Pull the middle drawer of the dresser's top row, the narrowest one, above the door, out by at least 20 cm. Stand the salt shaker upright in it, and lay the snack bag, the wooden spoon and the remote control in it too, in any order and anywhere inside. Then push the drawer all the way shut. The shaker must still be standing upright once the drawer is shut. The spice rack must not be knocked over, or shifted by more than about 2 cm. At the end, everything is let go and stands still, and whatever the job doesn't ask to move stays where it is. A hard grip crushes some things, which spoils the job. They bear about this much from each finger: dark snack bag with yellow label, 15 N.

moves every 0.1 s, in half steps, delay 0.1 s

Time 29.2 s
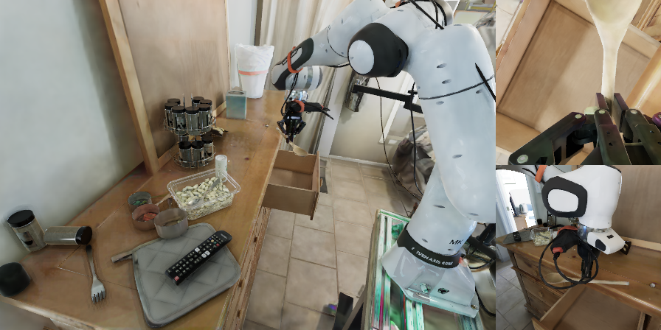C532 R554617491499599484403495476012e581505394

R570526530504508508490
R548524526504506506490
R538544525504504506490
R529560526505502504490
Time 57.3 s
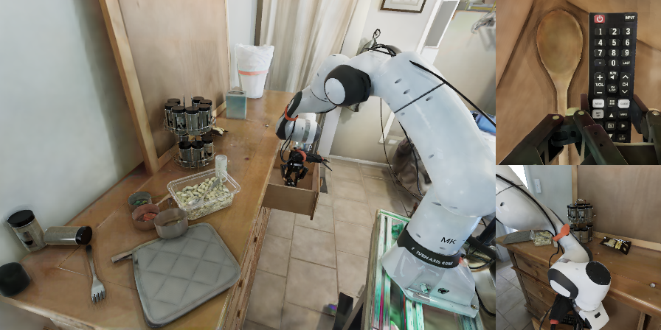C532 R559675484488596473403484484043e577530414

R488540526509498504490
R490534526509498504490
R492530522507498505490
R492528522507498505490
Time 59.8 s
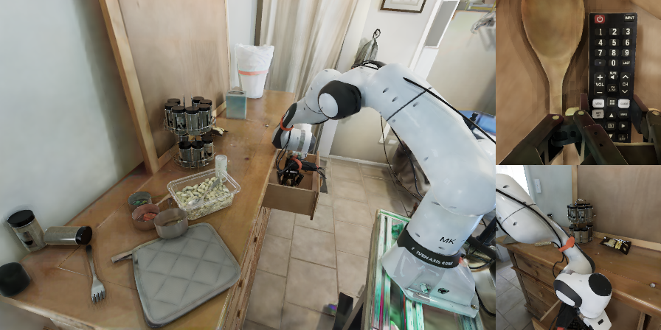C532 R557685487487596476403482482048e576539417

R501504498500500500510
hold
R498492499
R498492499
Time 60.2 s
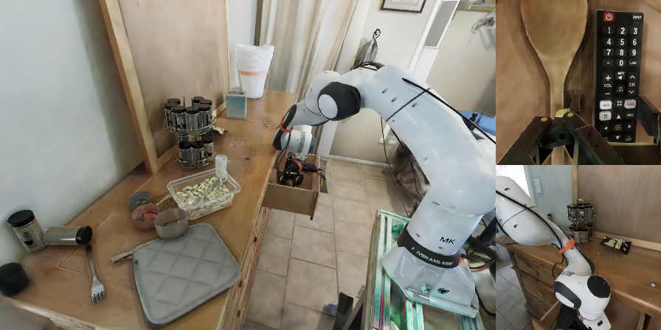C532 R557686488487596477403483482058e576539418

R499492497
R499494497
R499494497
R500494496
R501472496
R504450495
R514412492
R525382486
R537356475500500496500
R545340466
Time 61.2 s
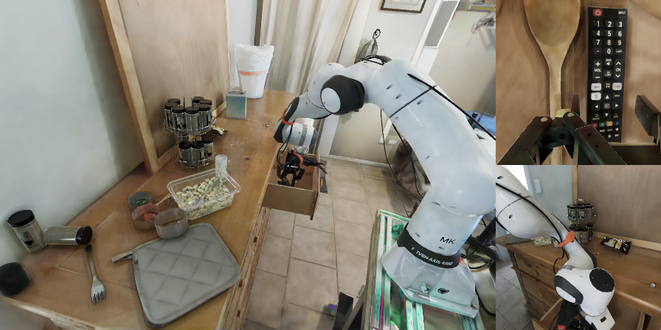C532 R558676490485596478403481483058e578533416

R543334460503502493500
R537336458508504490500
R526338460514510486514
R515340461519512484514
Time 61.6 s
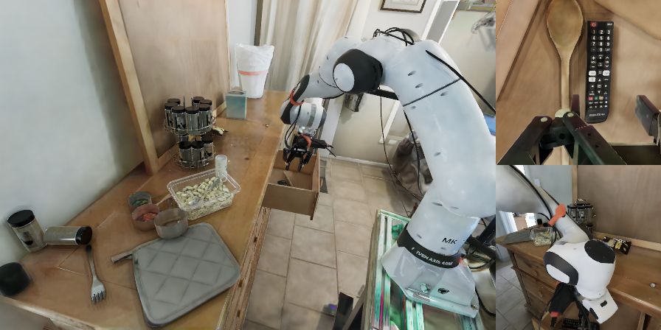C532 R563650491488598483403485482060e581515405

R499346468525514484522
R490352475530516483512
R473372481528516487516
R460392487525516490508
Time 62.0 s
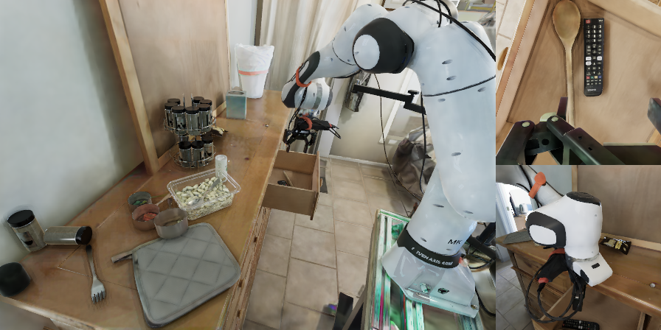C532 R560626491494600497401494487082e584502392

R445422494518514496506
R435448503515514501500
R447470506510510502500
R441480516507510503500
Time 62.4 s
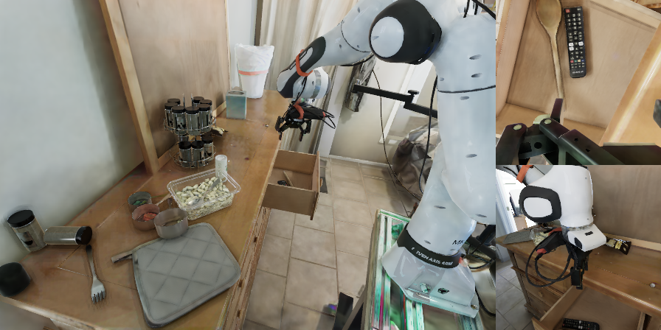C532 R551616490493600503401494492088e586497386

R430482523507510505500
R424486525507508505500
R415492528504508506500
R408496528504510506500
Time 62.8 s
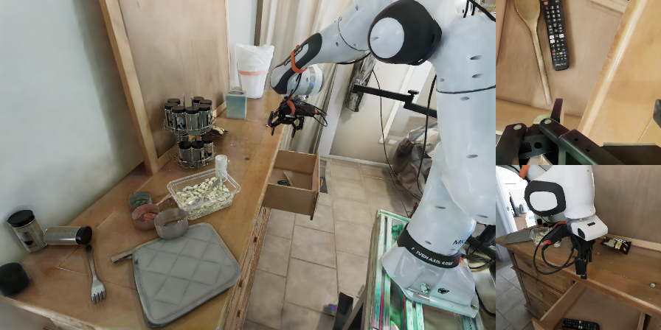C532 R542613492490599506401490494088e584498385

R415498528502510505500
R412498529502510505500
R410496528502508507500
R415496526500508506500
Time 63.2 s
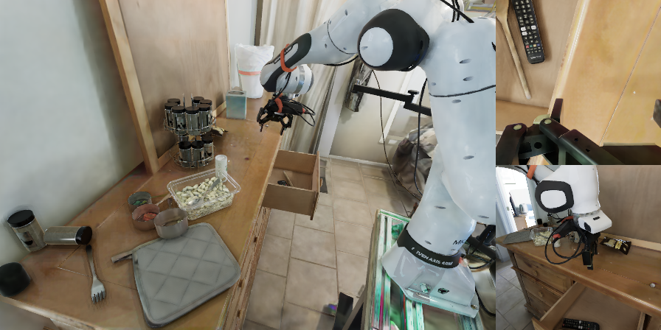C532 R527611495484598509401485497088e579502386

R413496527500508506500
R410496530500510506500
R415498528500508506500
R412498529499508508500
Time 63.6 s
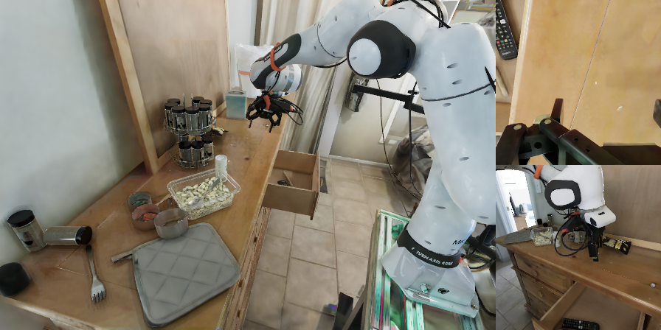C532 R515608498480597511402480500088e575506388

R408498529499508508500
R414498530500508506500
R410498528500508506500
R406498529499510508500
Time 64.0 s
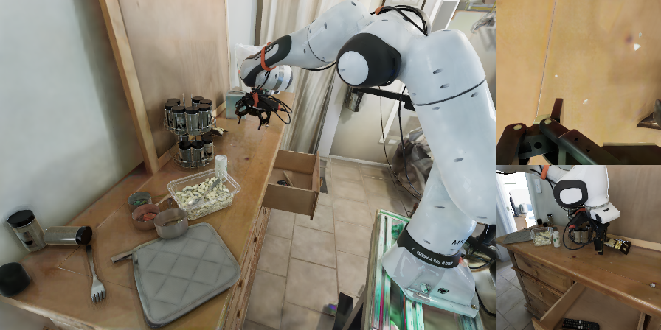C532 R503607501475596512403475502088e571511391

R411500526499508508500
R408500528499508508500
R403498530499508508500
R408498528500508506500
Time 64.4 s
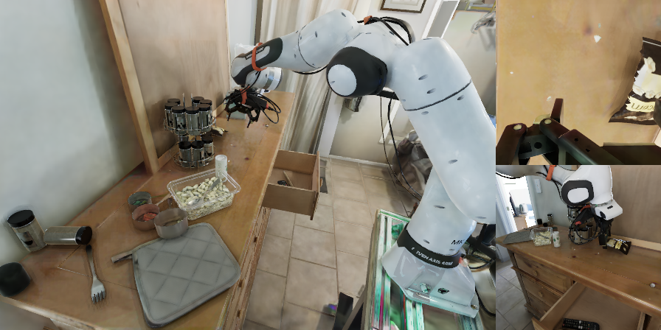C532 R492605504471595513405470505088e568516393

R414500525500508506500
R421504522500506506500
R431504519500506504500
R440506518499506504500
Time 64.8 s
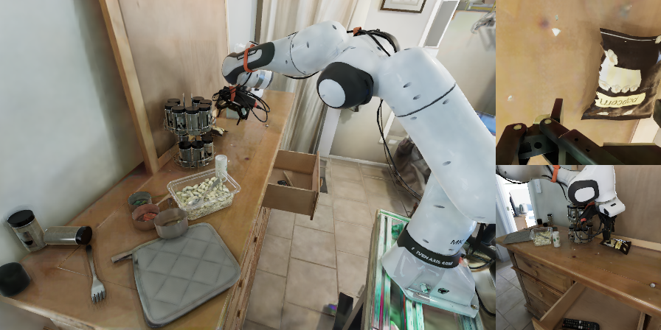C532 R480603507467593515406466507088e565524397

R452506514
R457506512499504504500
R463506507
R466506504
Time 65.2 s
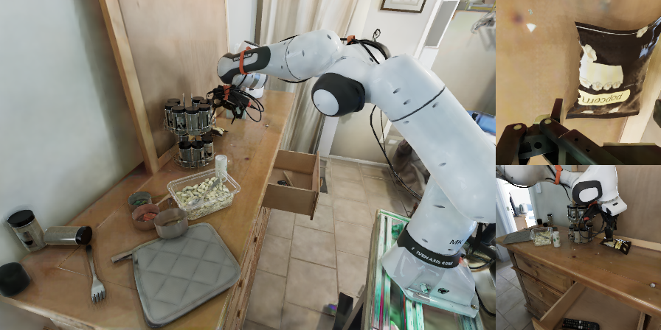C532 R475603509466593516407464509088e564528399

R467506503
R467506503
R467506503497502501500
R474508501
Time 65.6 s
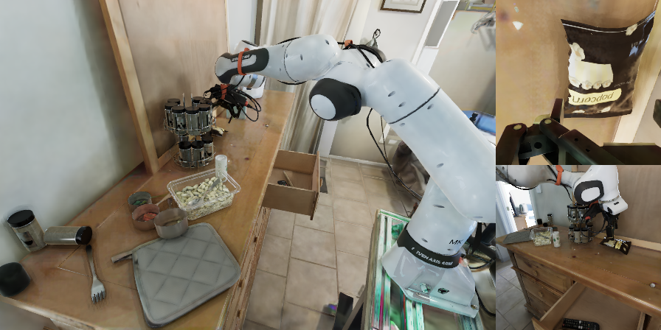C532 R472602510465592516407463509088e563531401

R481510499
R484510498
R487510495
R487510495
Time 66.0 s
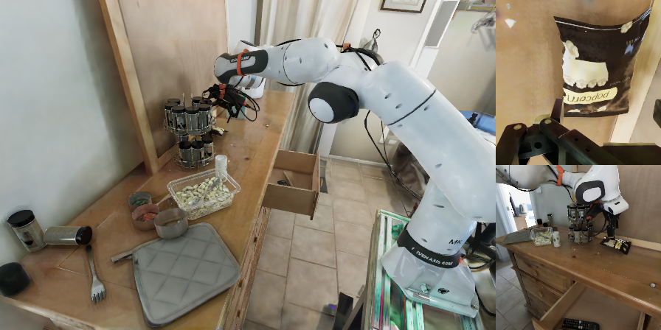C532 R471602511465592517408463509088e563533402

R488510493
R489508496
R493506497
R496502500
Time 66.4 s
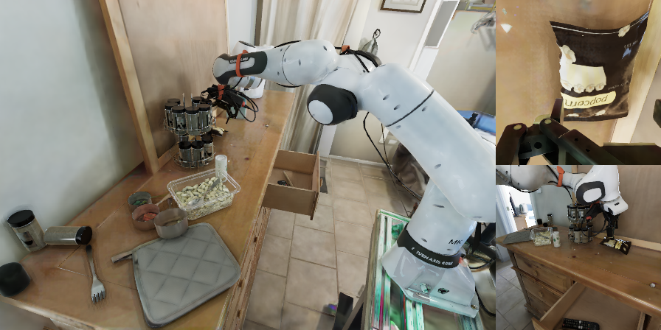C532 R469603510465592516408463510088e563535402

R500500500
hold
hold
hold
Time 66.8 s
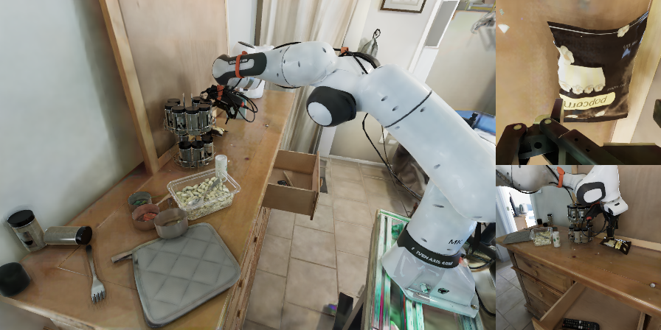C532 R469604510465592516408463510088e563536403

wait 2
R498502499
R493508502500498500500
R489512502
R485514505502496501500
R485518507
R484518509502494501500
R486518510
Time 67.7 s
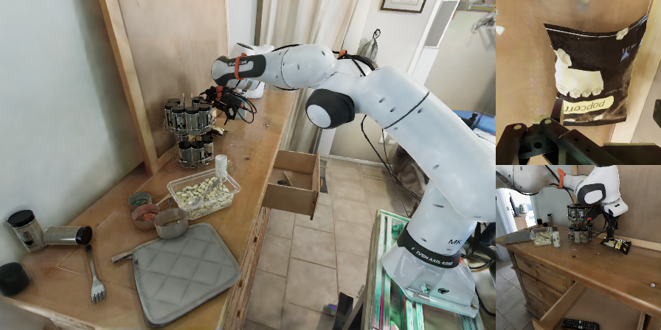C532 R467605510465592515408463509088e563538404

R486518508
R488520508
R486520508502494501500
R487520506
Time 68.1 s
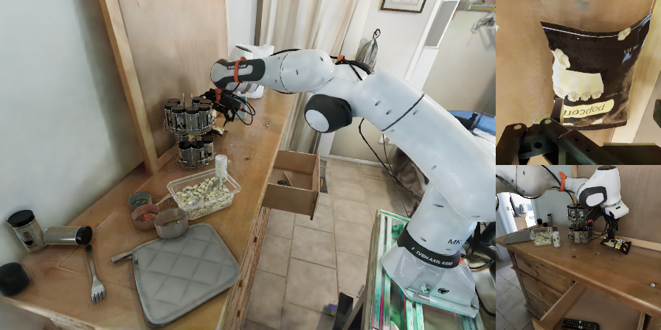C532 R466608511464592515407463508088e563541406

R487520506
R487518506
R490520505
R492520504
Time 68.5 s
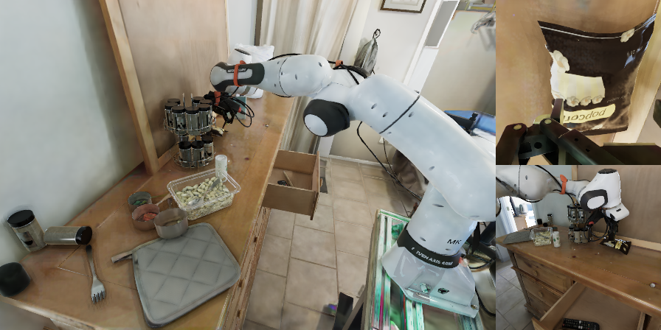C532 R465611511464592514407463506088e563545407

R494522504
R494522504
R494522504
R494518504
